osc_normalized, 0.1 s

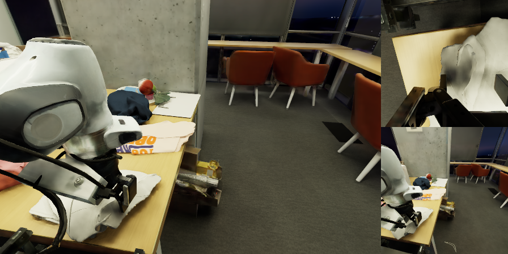R 441 -14 64, 0 0 -100, 7 100 0, 63. Camera 199 -248 447, 83 17 -52, 21 -98 1

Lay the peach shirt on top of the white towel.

[0.044, 0.007, 0.091, 0.000, 0.000, 0.000, -0.45]
